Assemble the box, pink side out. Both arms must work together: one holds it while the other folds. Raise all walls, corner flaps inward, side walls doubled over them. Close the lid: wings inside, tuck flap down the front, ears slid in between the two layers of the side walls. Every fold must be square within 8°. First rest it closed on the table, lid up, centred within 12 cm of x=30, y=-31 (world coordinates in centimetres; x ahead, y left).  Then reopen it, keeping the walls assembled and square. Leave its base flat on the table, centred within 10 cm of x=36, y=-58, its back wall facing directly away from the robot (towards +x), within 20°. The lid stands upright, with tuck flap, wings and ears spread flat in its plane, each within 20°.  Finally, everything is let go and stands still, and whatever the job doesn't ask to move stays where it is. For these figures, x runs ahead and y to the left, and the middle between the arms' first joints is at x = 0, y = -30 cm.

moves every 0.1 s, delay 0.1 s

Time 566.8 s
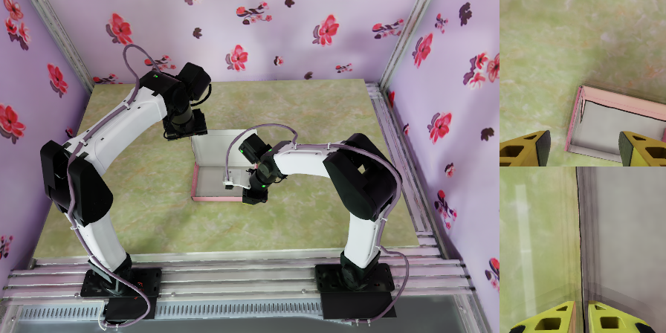C557 R494709354460592500505503600007 L456663385496593536598496521048

L496487489
L496488491
L497488492
L497487493
L498487493
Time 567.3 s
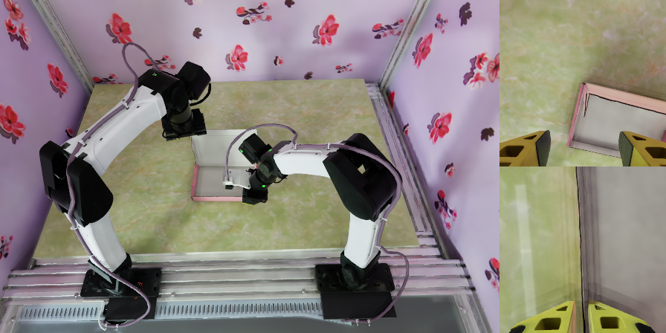C557 R494709354460592500505503600007 L456662383495594534598497521048

L498488494
L498492496
L498497498
hold
L500502501
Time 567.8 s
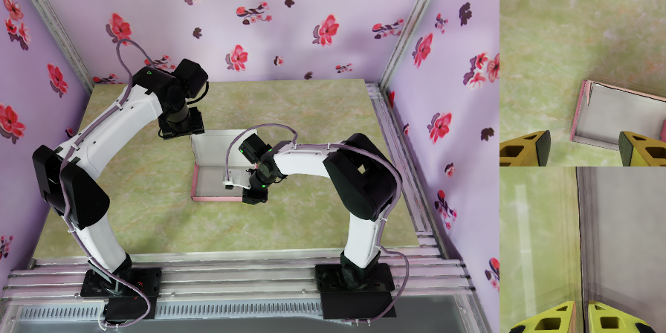C557 R494709354460592500505503600007 L455658382495593535598497521048

L501502501
L501502502
L501502502
L501502501
L500502501
L500502501
L500502500
L500502500
L500504501499501501500
L500506502
L500511503498504501500
L500517504497506501500
L500522505496509501500
L501528506495510501500
L501529507495510500495
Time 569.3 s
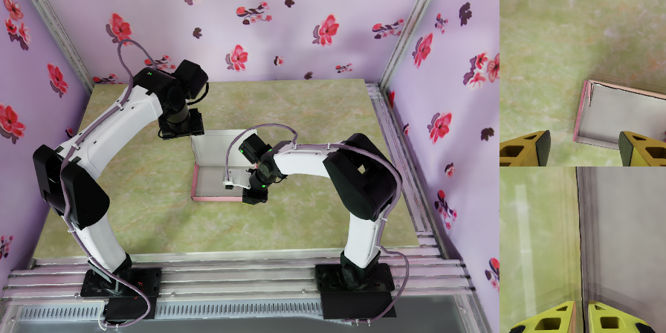C557 R494709354460592500505503600007 L455660382495594535599499517048

L504529508495510498495
L506526508495509498495
L506522509495508497500
L506518509496506497500
L506515508497505497500
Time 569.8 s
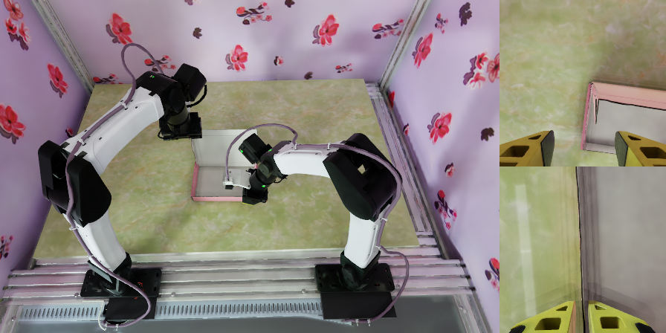C557 R494709354460592500505503600007 L453665384496595531600501510043

L507512507498504497500
L507510506498503497500
L507509505498503496494
L507508505498503496494
L507507505499502496500
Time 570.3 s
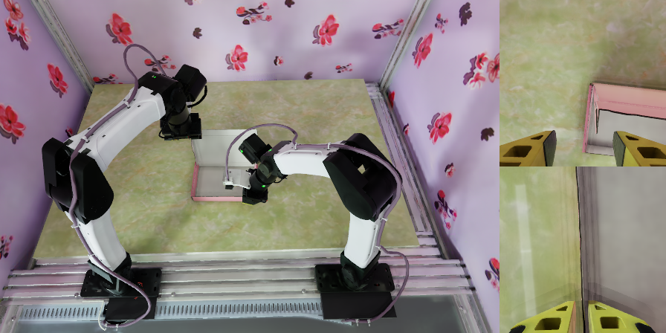C557 R494709354460592500505503600007 L454667385495595531600502508039

L506507505499502496500
L506506505499502497500
L504505503
L502503501499501499490
L501501500500500499490
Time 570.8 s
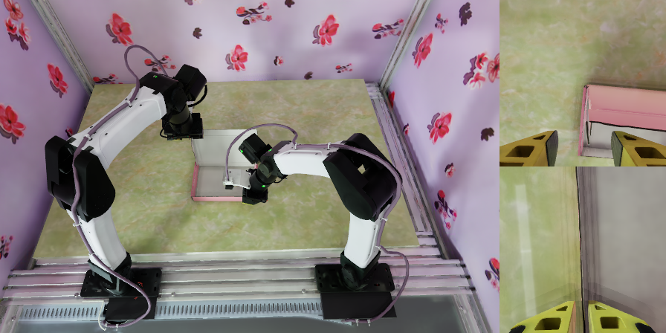C557 R494709354460592500505503600007 L455668386499596530600499507036

L500500500500500500494
hold
hold
hold
L499500499500500501486
L499500499500500501486
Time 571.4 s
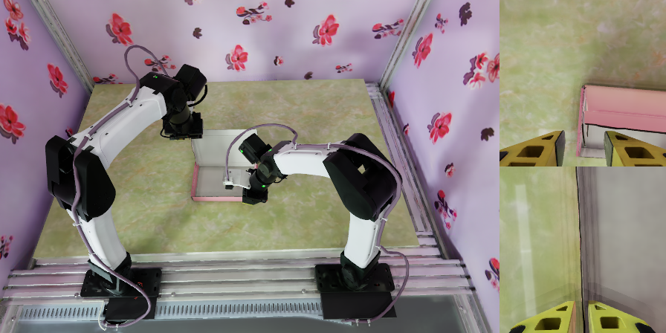C557 R494709355460592500505503600007 L455668386500595530600498506025

L499500499500500501493
hold
hold
hold
L499500499500500500491
L499500499500500500491
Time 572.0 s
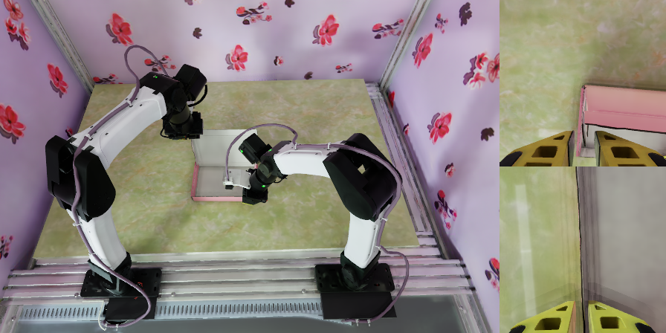C557 R494709355460592500505503600007 L455668386500595530600498506010

hold
hold
hold
hold
L499500499500500500496
hold
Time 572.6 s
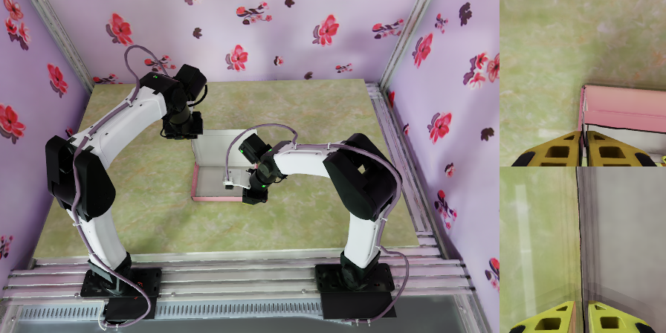C557 R494709355460592500505503600007 L455668386500595530600498506000

hold
hold
hold
hold
hold
L499500498499500500514
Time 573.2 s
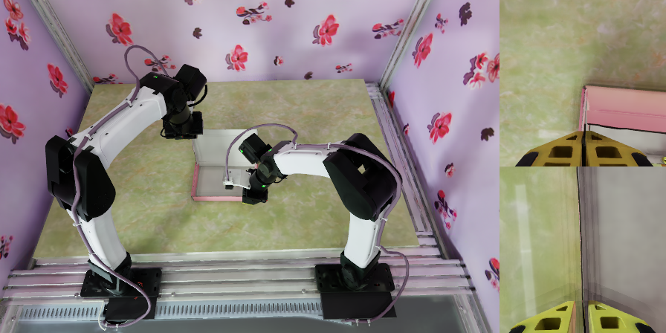C557 R494709355460592500505503600007 L455668387500595530600498506000

L499500498499500500507
hold
hold
L500498500
L500498500
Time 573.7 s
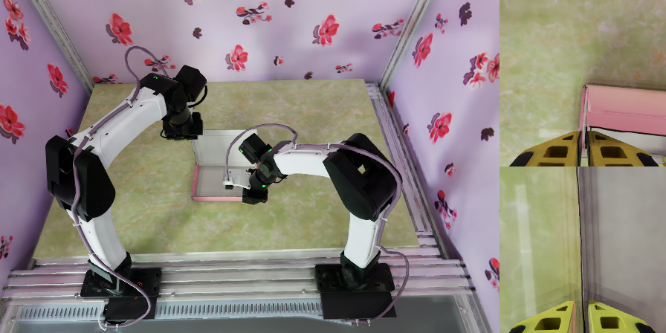C557 R494709355460592500505503600007 L455669386499596530600499506005

L500498500
L501498500500500500508
L501498500501500500508
L501498500501500500505
L502498501
L501498501
L501498501
L501498501501500500516
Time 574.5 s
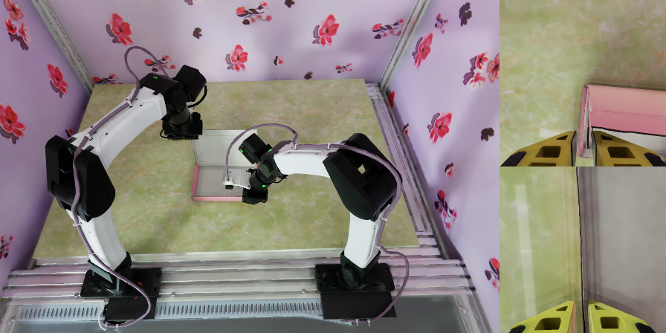C557 R494709355460592500505503600007 L455669386499596529600499506012

L501498500501500500516
L501498500501500500508
L500498501
L499498501
L499498500
L500498500500499500516
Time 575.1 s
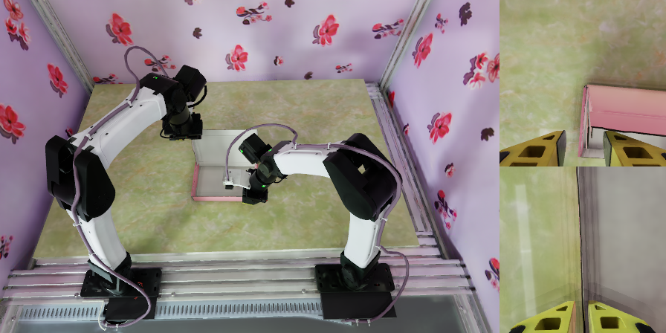C557 R494709355460592500505503600007 L455669386499596529600499506027

L500498500500499500516
L500495497500500500515
L500494495500500500508
L500489492500500500505
L501485490
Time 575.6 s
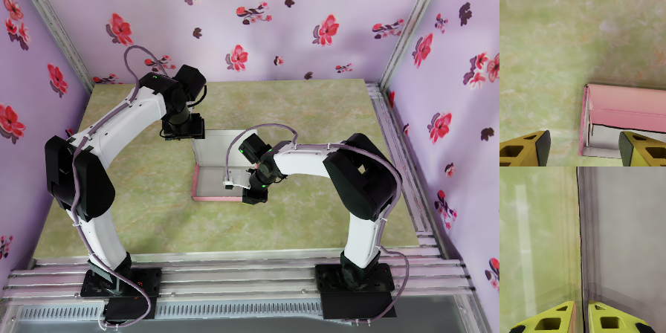C557 R494709355460592500505503600007 L455668386499596529600499506049

L501479491
L501477492
L500479494
L499483494
L499491494
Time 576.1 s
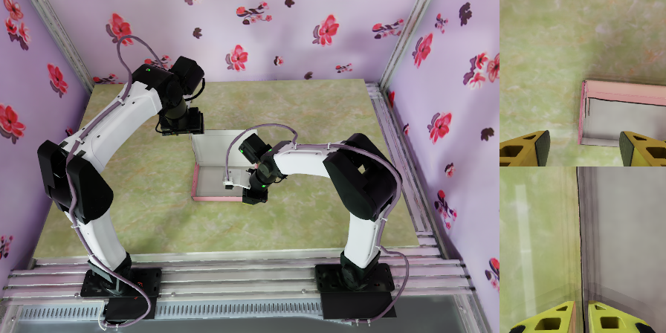C557 R494709355460592500505503600007 L455660384500595531600498506049

L499498495
L500502496
L500502498
L501502499
L501502499
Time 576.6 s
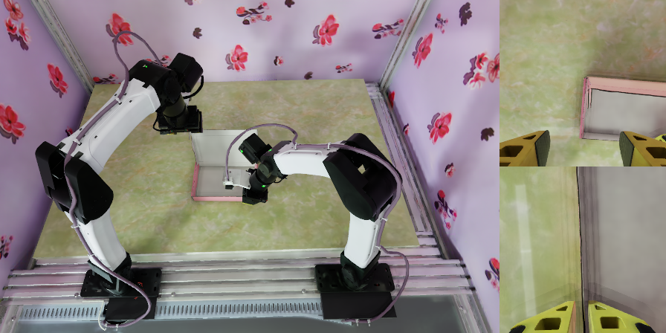C557 R494709355460592500505503600007 L455658383500595530600498506049

L501502500
hold
hold
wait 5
R500500500500500500506
R500500500500500500506
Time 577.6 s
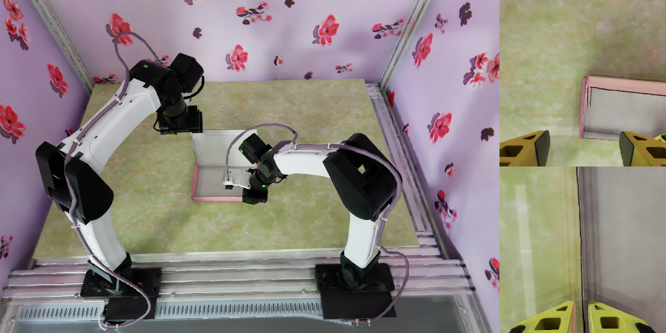C557 R494709355460592500505503600008 L455658383500595530600498506049

hold
hold
hold
hold
R500500500500500500515
R500500500500500500515
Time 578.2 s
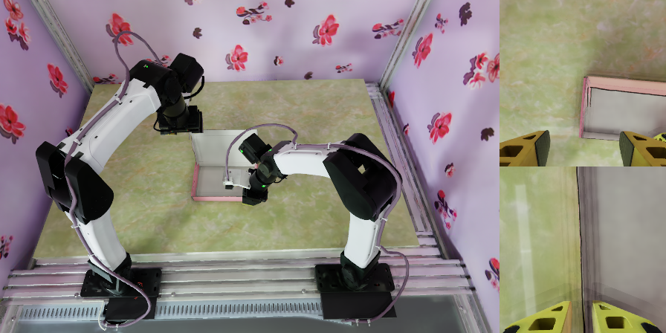C557 R494709355460592500505503600016 L455658383500595530600498506049

R500500500500500500508
hold
hold
hold
R501499500500500500513
R501497500500500500513 L500499500500502500500
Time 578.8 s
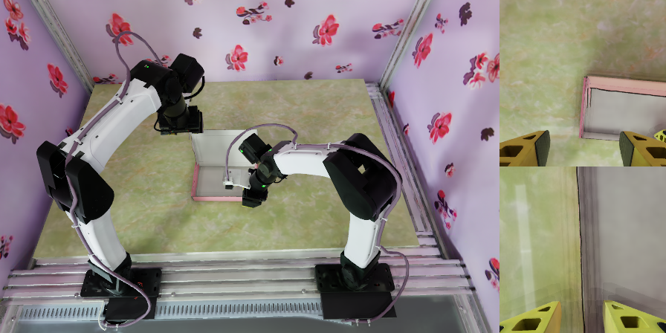C557 R494709355460592500505503600030 L455659383499595530600499506049

R504492500500500500510 L498497501500511500505
R506487500 L496494502500519500505
R509480499 L495490502500530499509
R510476499 L493487502500538498507
R513474499 L495484501501543495509
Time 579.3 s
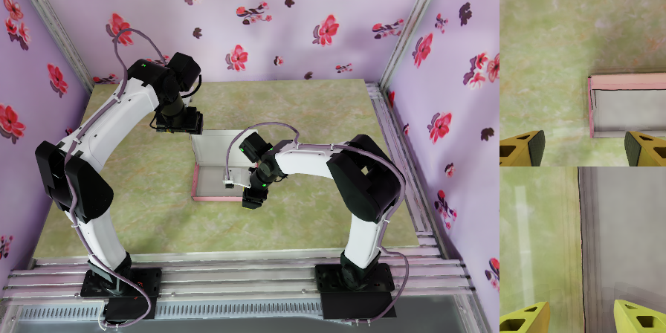C557 R495706354460591500505502600042 L453659384501596528599502490058

R514475499 L498482500502547493506
R510478494499503501500 L501484498505547490506
R505481491499506502500 L503486497507547486500
R496487485500514505488 L505490497509546483500
R490495480500522506488 L507493498511546480500
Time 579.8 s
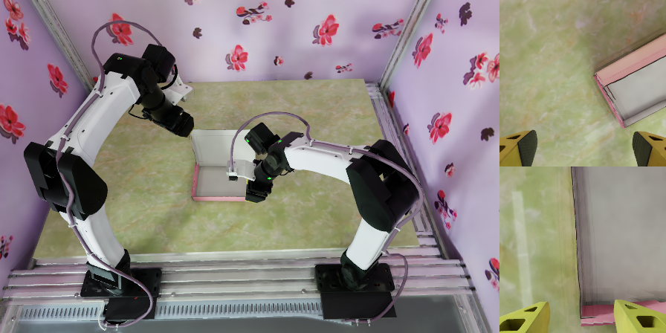C557 R497697355457590505509499600040 L448658386518596523583498445067

R483502477500528507483 L510495499512545478500
R477501484503533509489 L512495500513545477500
R474499494506536511486 L513494500514545476506
R473498501507538512491 L513496500513545475506
R471501510509538512493 L512502500511544476505
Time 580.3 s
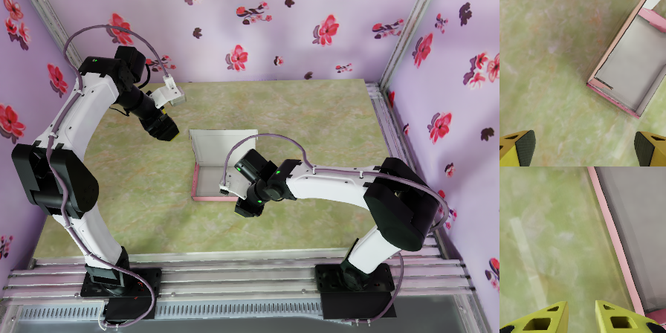C557 R490698342454588516534501594014 L445658386544588516547493412071

R469504516509538512500 L511503499509542476500
R469511521509537511500 L512497496508535479500
R469521523508535508500 L512490492507528481500
R469520524509533508500 L512487489504519484500
R466512526511532510500 L510487489502511487500
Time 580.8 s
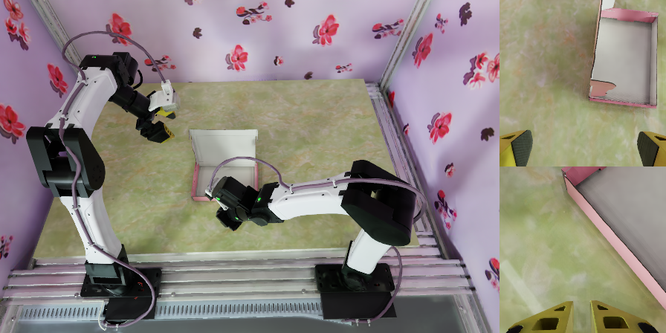C557 R478704341458583537565499576009 L445662389561580502507497400074

R470503525511527510491 L508490490499506489500
R477501523510523509491 L507491492498503490500
R488499519508517507500 L507491493498502490500
R495500515506512504500 L507492494497501491500
R498500512505508502500 L506493495498500492500
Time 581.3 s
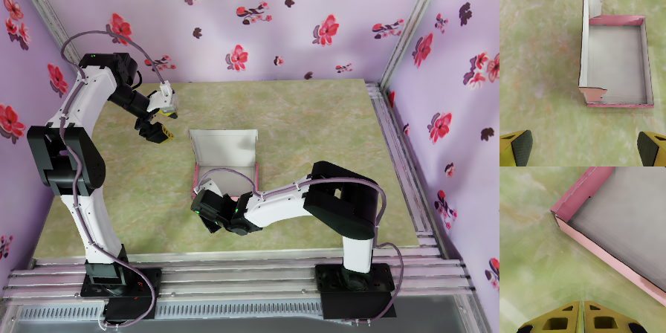C557 R469707345462577552580500559000 L446661387564577499499499400074

R498501510505506501500 L506495496498500493500
R498502509505505501500 L505496497499500495500
R498502509504504501500 L503498497499500497500
R498502507504503501500 L501500498
R498500505503502501500 L500501498
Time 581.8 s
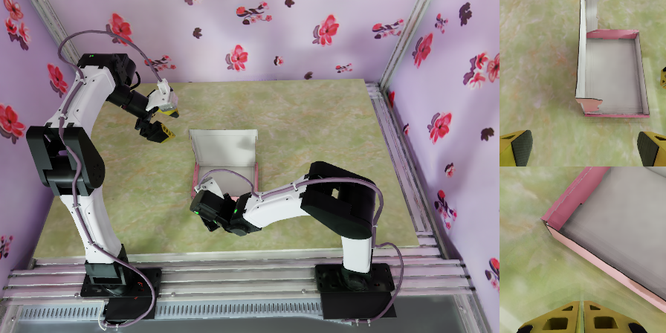C557 R468707346464575555583499556000 L447659387569573498498498400074

R498499503 L499502498
R499499501 L499502498
L499502499
hold
hold
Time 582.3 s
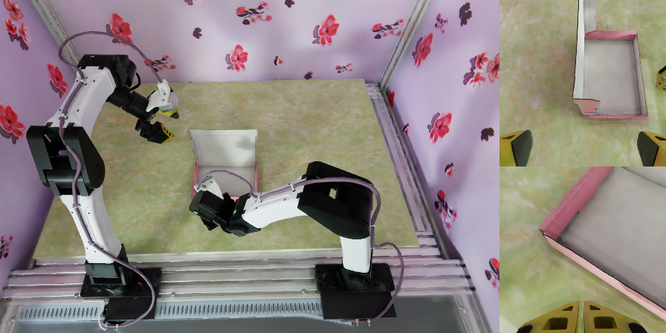C557 R468706348464573558584499554000 L447660386569572497498497400074

R501502499
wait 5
R501503499 L502502500
R501505500 L504504500
R501508501 L509509500
R501510502 L515511502
R502510503 L519513503503500501500
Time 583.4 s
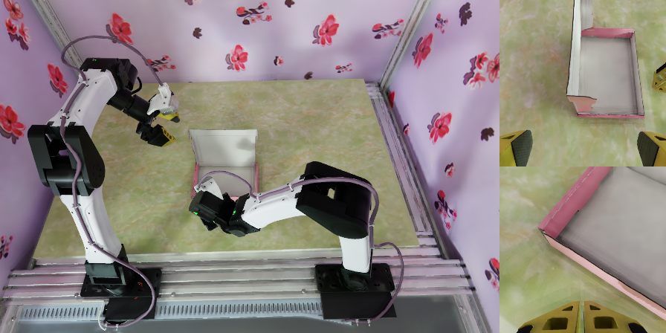C557 R468708348464573558584499554000 L448663385569572495499493400074

R503509505 L523511504505500501500
R504507506 L523509506506500500500
R505507506 L522510507507499500500
R506507507 L521510508507498500500
R507507507 L522510508507498500500
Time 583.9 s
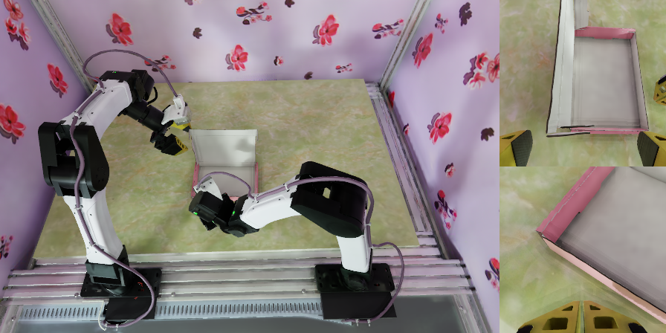C557 R467709349463572559584499554000 L455672384569572492498491400074

R506507504498498498500 L520506509507499500500
R505507501498498498500 L517503509508499501500
R504507499498498498500 L511498507506499501493
R504507499498498498500 L507495503503499501493
R504506499498498498500 L504492499501499501486
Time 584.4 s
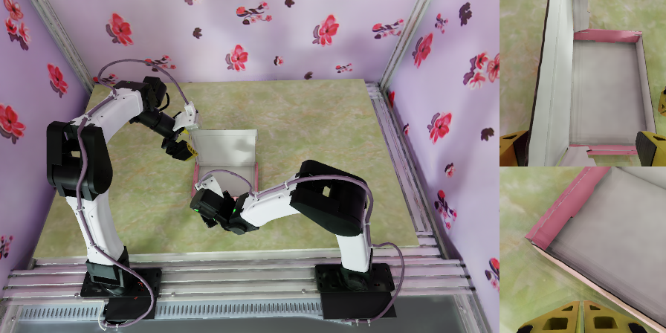C557 R467709351464572559585499553000 L461677383569572492498491400070

R504506499498498498500 L504491495500499501490
R504505499 L503491490500499501493
R504505499 L503491485
R504504499 L503491483
R503503499 L504492484
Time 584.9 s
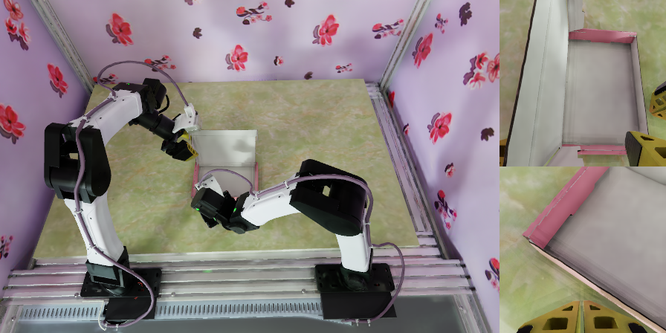C557 R468710351463573557584499555000 L461676379569572491499488401057

R502502499 L504494485
L504496486
L504497489504500500500
L504497491504500500500
L504496494505500500500
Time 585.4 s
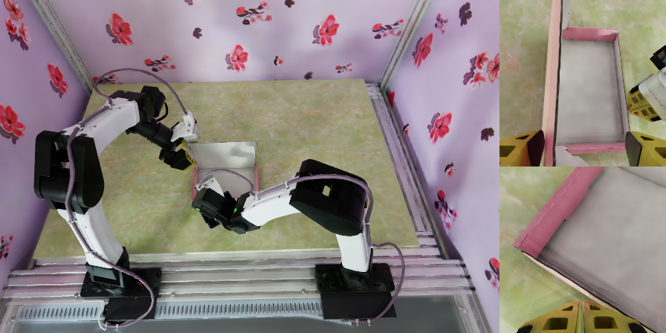C557 R468710350464574557584499555000 L460677372569572489499486401057

L505496496505500500500
L505495500505500500500
L505494503505500500500
L504494504505500500500
L504494504505500500500
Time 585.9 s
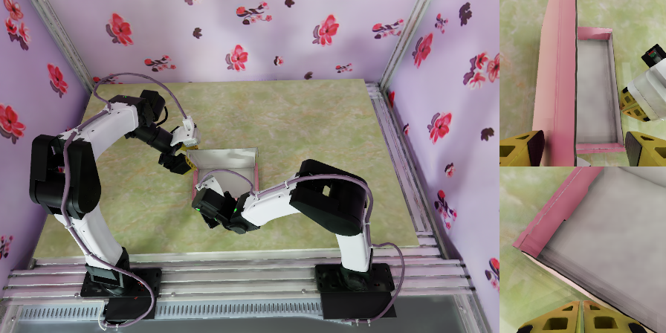C557 R468710350464574557584499555000 L460677370569572489499486401057

L504494504505500500500
L504494504505500500500
L503495504504500500500
L502497503
L500500502
hold
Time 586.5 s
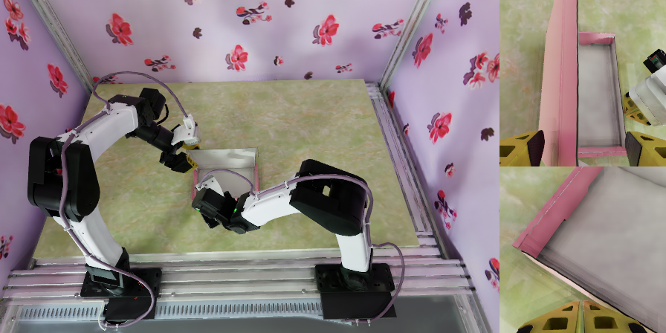C557 R468710350464574557584499555000 L462676371569572492499490401057

hold
hold
hold
R501499498
R503498495
R506494489
